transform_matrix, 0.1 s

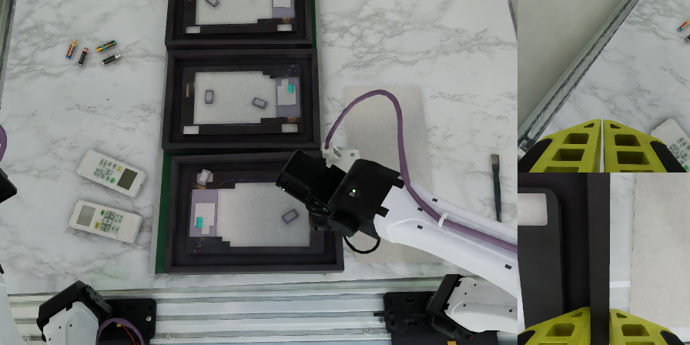R 170 -121 94, 21 -7 -98, -2 -100 7, 11. L 224 445 205, 65 40 -65, 52 -85 0, 0. Camera -1 -2 856, 30 2 -95, -2 -100 -3
right matrix: 0.978 -0.016 0.206 0.170 -0.001 -0.998 -0.069 -0.121 0.206 0.067 -0.976 0.094; gripper: 0.011
left matrix: 0.555 0.521 0.649 0.224 0.337 -0.854 0.397 0.445 0.761 -0.002 -0.649 0.205; gripper: 0.000

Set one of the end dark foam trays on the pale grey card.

right matrix: 0.969 -0.025 0.247 0.177 -0.039 -0.998 0.053 -0.102 0.246 -0.061 -0.967 0.116; gripper: 0.000
left matrix: 0.556 0.521 0.648 0.224 0.338 -0.854 0.396 0.445 0.760 -0.002 -0.650 0.205
